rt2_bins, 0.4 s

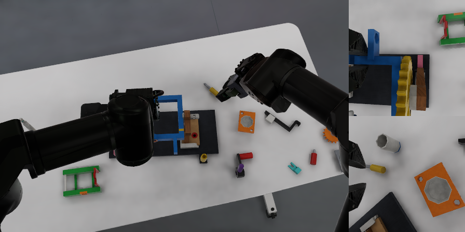R 599 -261 85, 27 27 -92, -70 71 0, 26. L 467 -1 153, 0 -1 -100, 99 -13 0, 14. Camera 149 -28 1099, 36 -7 -93, -18 -98 0

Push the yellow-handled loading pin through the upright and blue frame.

0 138 125 125 129 128 118 191 128 128 128 128 128 128 255
